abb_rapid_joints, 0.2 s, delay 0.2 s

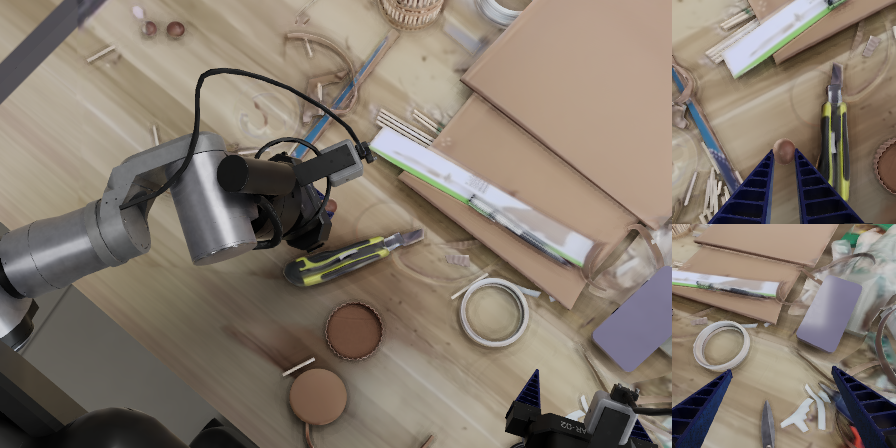R joints 10 -37 18 -128 -17 46 -76, 366 -189 99, 74 28 -62, 35 -94 0, 103. L joints -8 39 -17 -119 32 74 83, 366 200 69, 44 -22 -87, -46 -89 -1, 22. Camera 171 32 1023, 19 14 -97, 61 -79 0
T_ROB_R: MoveAbsJ [9.5,-37.1,17.7,-128.1,-16.7,46.1,-76.1], vmax, fine, tool0;
T_ROB_R: g_MoveTo 103.0;
T_ROB_L: MoveAbsJ [-8.4,39.3,-17.2,-119.2,32.3,73.7,82.7], vmax, fine, tool0;
T_ROB_L: g_MoveTo 22.0;

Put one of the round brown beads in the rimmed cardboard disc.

T_ROB_R: MoveAbsJ [17.8,-36.5,12.1,-134.7,-14.2,47.6,-72.8], vmax, fine, tool0;
T_ROB_R: g_MoveTo 103.4;
T_ROB_L: MoveAbsJ [-9.2,35.4,-24.1,-125.0,26.5,80.5,79.4], vmax, fine, tool0;
T_ROB_L: g_MoveTo 11.2;
